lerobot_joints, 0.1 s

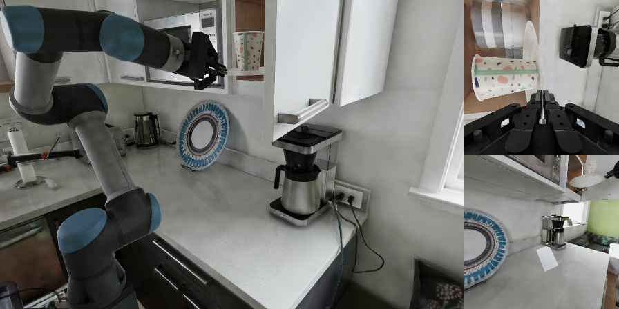R joints -274 -131 103 -47 -16 -15, 362 -172 595, 96 1 -26, -26 0 -96, 3. Camera -190 -679 636, 71 61 -35, 64 -76 -3
{"j1.pos": -273.7, "j2.pos": -130.8, "j3.pos": 103.2, "j4.pos": -47.5, "j5.pos": -15.7, "j6.pos": -15.2, "grip.pos": 3}

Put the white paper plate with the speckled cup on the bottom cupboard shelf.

{"j1.pos": -268.9, "j2.pos": -131.2, "j3.pos": 108.6, "j4.pos": -69.5, "j5.pos": -15.0, "j6.pos": 2.8, "grip.pos": 0}
